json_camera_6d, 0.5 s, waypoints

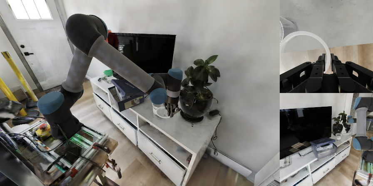R 202 140 741, 5 85 52, 60 39 -70, 11. Camera 1200, -5 -85 -52
{"arm": {"position": [0.202, 0.140, 0.741], "rotation": [0.799, -0.341, 0.495, 0.600, 0.391, -0.698], "gripper": 0.011}}

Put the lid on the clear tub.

{"arm": {"position": [0.184, 0.067, 0.848], "rotation": [0.799, -0.342, 0.495, 0.600, 0.391, -0.698], "gripper": 0.000}}
